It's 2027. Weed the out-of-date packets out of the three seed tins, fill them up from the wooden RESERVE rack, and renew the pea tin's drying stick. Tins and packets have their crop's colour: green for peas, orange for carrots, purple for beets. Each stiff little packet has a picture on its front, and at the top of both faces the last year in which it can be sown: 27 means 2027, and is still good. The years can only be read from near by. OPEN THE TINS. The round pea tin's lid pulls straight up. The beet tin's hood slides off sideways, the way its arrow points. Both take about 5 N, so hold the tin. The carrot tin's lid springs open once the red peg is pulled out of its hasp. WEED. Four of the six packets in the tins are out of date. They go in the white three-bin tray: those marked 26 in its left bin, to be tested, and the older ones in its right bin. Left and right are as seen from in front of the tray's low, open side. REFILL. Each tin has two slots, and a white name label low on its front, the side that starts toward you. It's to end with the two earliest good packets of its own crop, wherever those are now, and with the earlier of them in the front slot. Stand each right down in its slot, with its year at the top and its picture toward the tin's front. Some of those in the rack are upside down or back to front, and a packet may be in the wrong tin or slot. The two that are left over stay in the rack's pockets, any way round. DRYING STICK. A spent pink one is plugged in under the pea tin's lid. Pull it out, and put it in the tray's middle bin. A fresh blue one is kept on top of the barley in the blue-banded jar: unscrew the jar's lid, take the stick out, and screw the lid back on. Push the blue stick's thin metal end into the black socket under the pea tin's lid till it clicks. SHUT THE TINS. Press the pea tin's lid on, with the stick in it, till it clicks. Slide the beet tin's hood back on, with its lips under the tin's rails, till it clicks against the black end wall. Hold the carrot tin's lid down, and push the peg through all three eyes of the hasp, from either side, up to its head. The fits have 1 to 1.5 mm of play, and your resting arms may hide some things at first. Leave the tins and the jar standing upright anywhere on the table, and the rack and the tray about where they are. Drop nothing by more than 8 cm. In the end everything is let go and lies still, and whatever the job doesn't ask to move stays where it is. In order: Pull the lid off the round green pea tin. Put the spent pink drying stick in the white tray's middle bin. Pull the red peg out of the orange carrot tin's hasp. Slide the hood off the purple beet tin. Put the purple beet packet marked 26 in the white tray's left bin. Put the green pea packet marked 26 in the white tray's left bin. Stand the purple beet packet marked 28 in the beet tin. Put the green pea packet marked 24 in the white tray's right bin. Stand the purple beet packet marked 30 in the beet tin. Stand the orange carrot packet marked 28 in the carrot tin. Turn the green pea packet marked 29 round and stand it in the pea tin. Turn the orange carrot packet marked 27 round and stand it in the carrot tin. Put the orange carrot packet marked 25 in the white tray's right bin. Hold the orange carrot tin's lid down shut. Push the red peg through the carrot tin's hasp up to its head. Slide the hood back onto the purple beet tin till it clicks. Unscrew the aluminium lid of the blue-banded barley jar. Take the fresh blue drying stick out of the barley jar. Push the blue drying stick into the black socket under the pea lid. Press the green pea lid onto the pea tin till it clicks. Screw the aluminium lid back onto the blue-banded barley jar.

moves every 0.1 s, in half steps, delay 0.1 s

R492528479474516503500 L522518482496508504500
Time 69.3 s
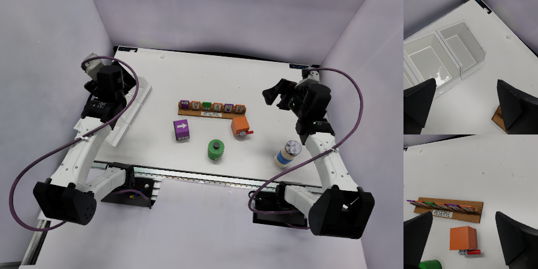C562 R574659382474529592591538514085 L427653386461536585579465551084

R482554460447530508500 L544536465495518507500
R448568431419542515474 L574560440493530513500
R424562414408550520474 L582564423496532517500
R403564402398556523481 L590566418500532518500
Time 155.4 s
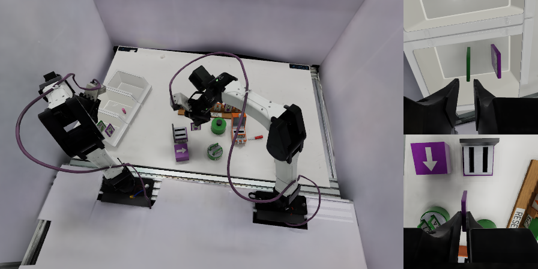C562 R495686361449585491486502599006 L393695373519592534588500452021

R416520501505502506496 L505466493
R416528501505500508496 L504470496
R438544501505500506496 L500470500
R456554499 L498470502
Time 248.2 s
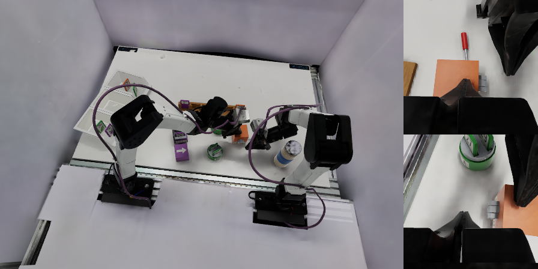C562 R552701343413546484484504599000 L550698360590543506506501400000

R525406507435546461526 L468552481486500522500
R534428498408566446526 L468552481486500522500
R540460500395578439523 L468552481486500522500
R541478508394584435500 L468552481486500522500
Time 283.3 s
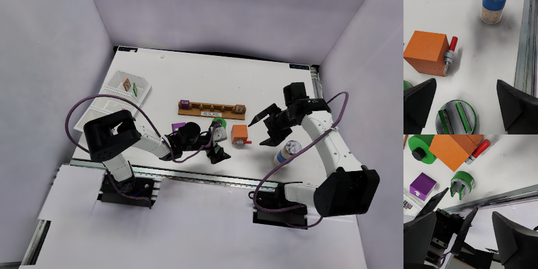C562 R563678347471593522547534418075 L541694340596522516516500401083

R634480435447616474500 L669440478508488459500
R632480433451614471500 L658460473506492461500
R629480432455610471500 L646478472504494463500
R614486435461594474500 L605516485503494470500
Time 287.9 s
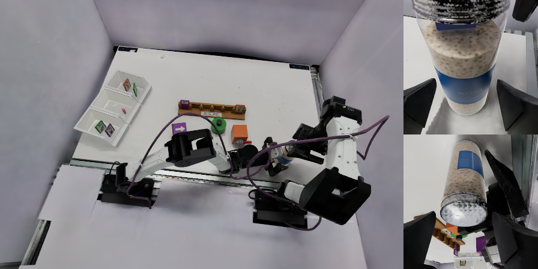C562 R594684335500600500459500409075 L595707335598502518518501402083

R500500500500500500460 L500498500500500500460
R500500500500500500460 L500498500500500500460
R500500500500500500460 L500498500500500500460
R502500500500500500460 L500498500500500500460
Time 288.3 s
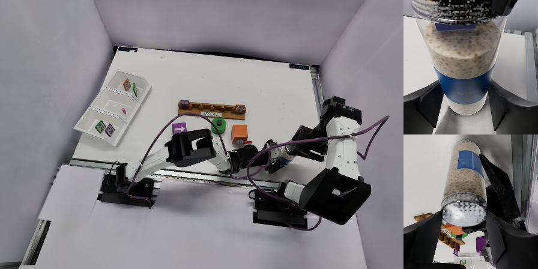C562 R594684335500600500459500409058 L595707335598502518518500402059

R500500498500500500460 L500498500500500500460
R500500500500500500460 L500498502500500500460
R500500496500462498490
R499500492498422498490
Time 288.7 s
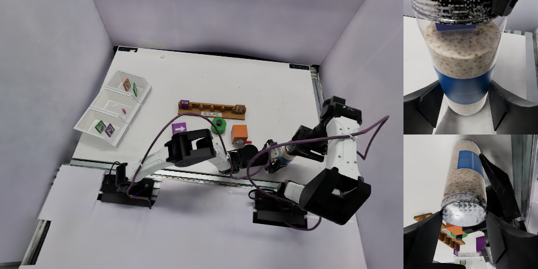C562 R594684335500600500460500409058 L595707335598502518518500402059

R501500490498386498490
R503500490498362498490
R505498491496356498490
R507498493496356498490
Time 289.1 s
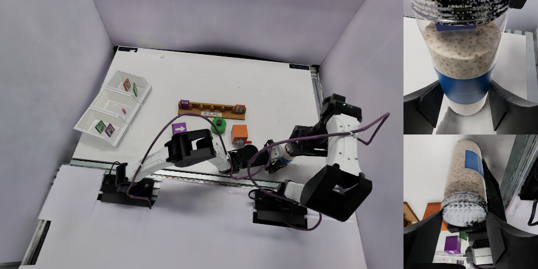C562 R594684335500600502509502400058 L595707335598501518518501402059

R507498493494362499490
R510498495496366498490
R510496497496368498490
R512496499496370498490
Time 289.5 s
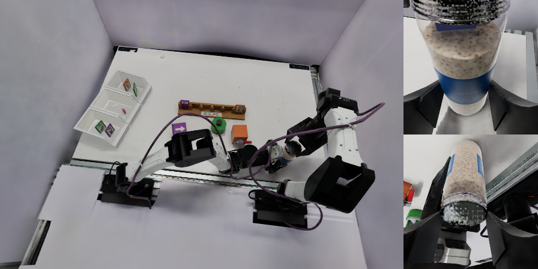C562 R594684335500600502566502425058 L595707335598502518518501402059

R512496499496370496490
R512494501496370496490
R510494501496374496490
R510492503496376496490
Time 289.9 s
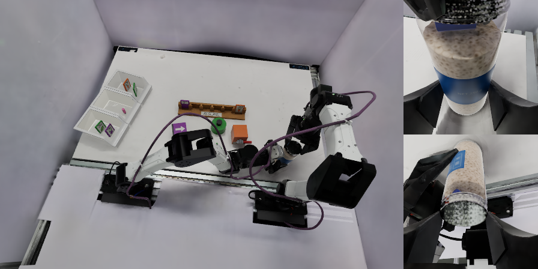C562 R594684335499600502597501475058 L595707335598502518518501402059

R506492503496392498490
R504496502494402499490
R502494498494428499490
R500488496494450499490
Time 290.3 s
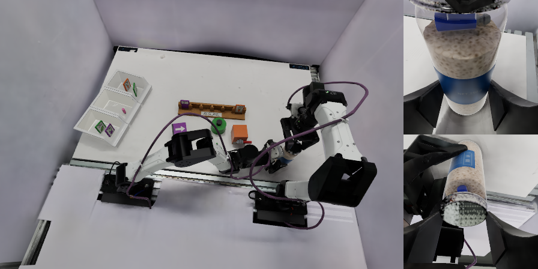C562 R594682335500600501599500517058 L595707335598502518518500402059

R500476498496470500490
R502462500498482500490
R502464502498490500490
R502474500498494500490
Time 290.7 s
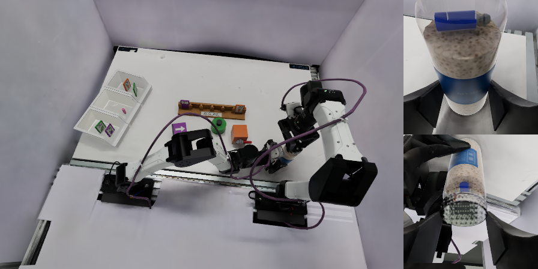C562 R594679335500600501595499532058 L595707335598502518518500402059

R500488498496496500490
R500492498
R500492500
R500492500
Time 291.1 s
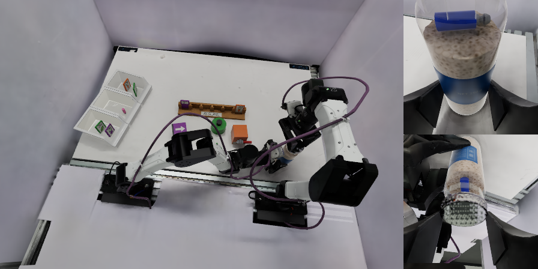C562 R594678335500600500595500533058 L595707335598502518518500402059

R500494502
R500496502
hold
hold
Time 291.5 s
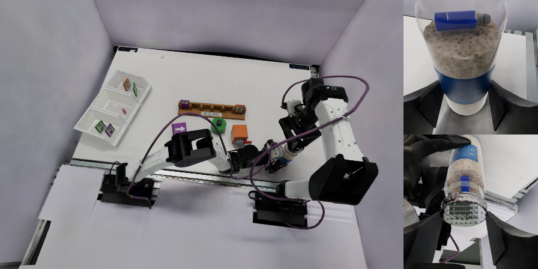C562 R594678335500600500594500534058 L595707335598502518518500402059

hold
hold
R515488523500496500490
R529476543500494500490
R553472579500492498490
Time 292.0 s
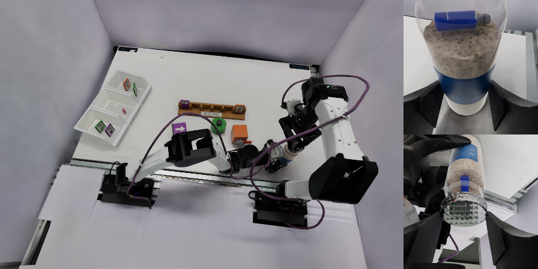C562 R595676338500600499593500536058 L595707335598502518518500402059

R571478597500494498490
R585516599502496498490
R593550597506500497490
R586598573510502497490
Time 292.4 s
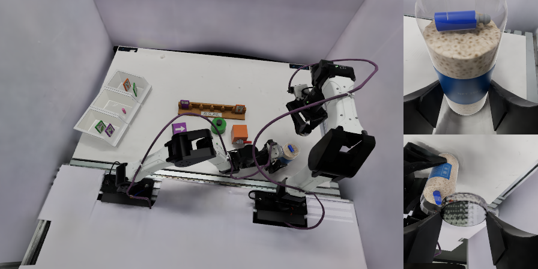C562 R605676353500600498593501537058 L595707335598502518518500402059

R580626566515502494490
R558644536513502495490
R541650512508502495490
R528630503508502495490
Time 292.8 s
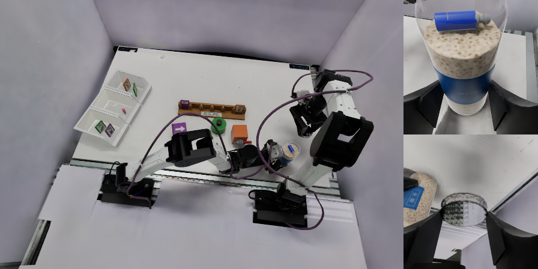C562 R613696356499600498593502536058 L595707335598502518518500402059

R524608501510502495490
R523588506511502495490
R521578504511504495490
R516568500508504497490
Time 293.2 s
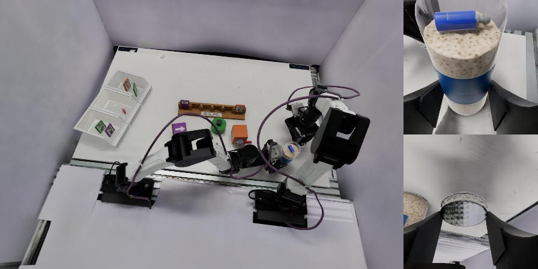C562 R614710354499600498593501536058 L595707335598502518518500402059

R512562497504504498490
R510542499
R510528499
R510516499
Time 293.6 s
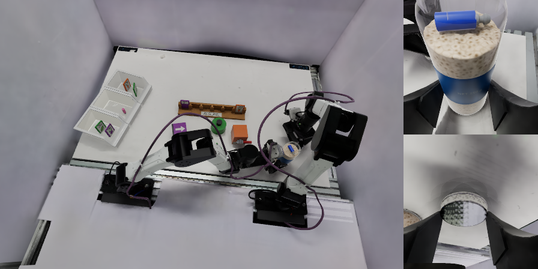C562 R615716354500600499593501536058 L595707335598502518518500402059

R508512495
R507512493
R507512491
R507510491
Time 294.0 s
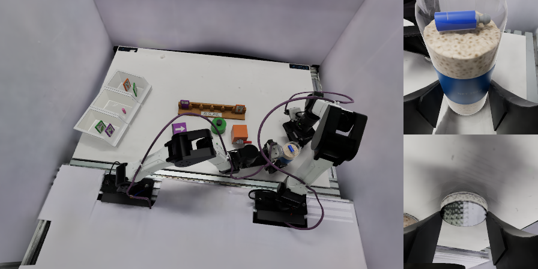C562 R615717354500600500593500536058 L595707335598502518518500402059

R506506495
hold
hold
hold
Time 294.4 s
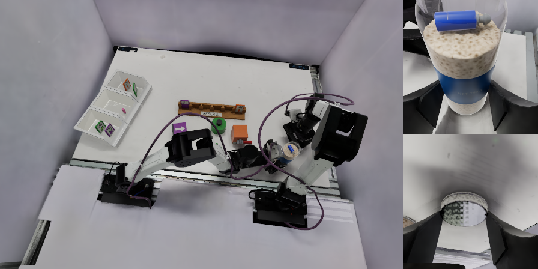C562 R616718354500600500594500534058 L595707335598502518518500402059

hold
hold
R500498498498500500517
R500498498500500500517
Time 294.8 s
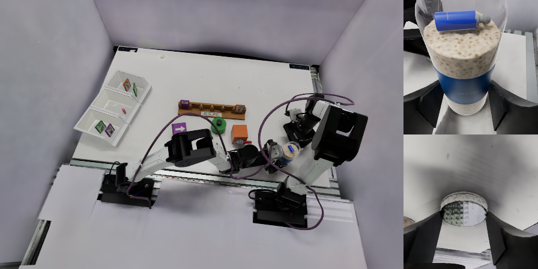C562 R616718354500600500594500534058 L595707335598502518518500402059

R500498498500500500516
hold
R495470490496500502500
R492440481492500503500
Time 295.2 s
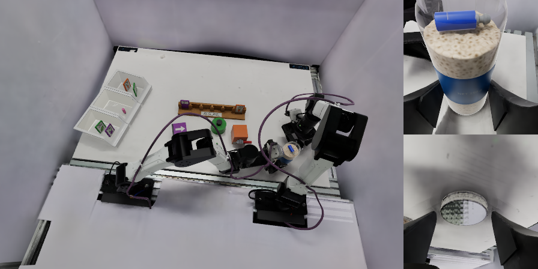C562 R616718354500600500594500534074 L595707335598502518518500402059

R485406477494500505500
R480374484500500504500
R472346481509502505500
R459334470509502509500
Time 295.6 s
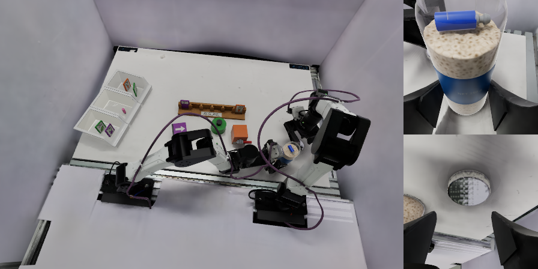C562 R615705352500600500594500534074 L595707335598502518518500402059

R447332459511504513460
R437334457516504516460
R420348450522506520460
R406360448528508521484
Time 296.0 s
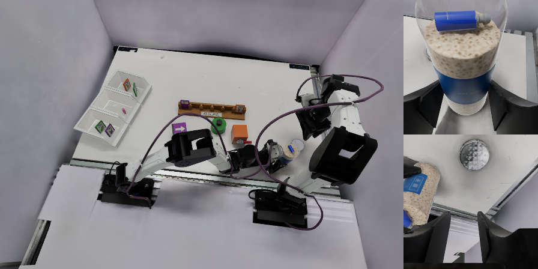C562 R611681348499600510594498533031 L595707335598502518518500402059

R399400439530504521488
R400434434532504519500
R422474446526500515500
R439504460516500514500
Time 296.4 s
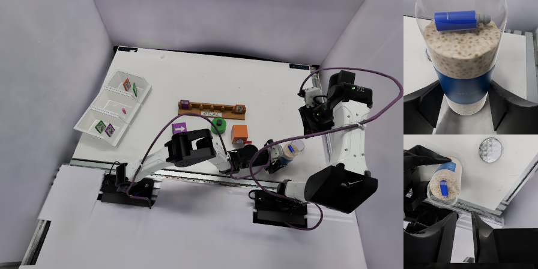C562 R599667339496596527595495532020 L595707335598502518518500402059

R462530484505500513500
R474548499501500512500
R481538510503500510500
R484516518509500507500
